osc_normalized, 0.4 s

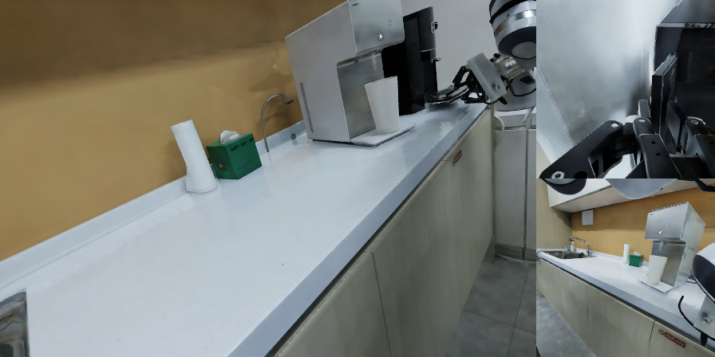R 522 -646 39, 86 -25 -45, 43 -14 89, 19. Camera 205 457 254, 75 -58 -32, -66 -70 -27

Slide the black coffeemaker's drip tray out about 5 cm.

[-0.002, 0.002, 0.000, 0.000, 0.000, 0.000, 0.99]
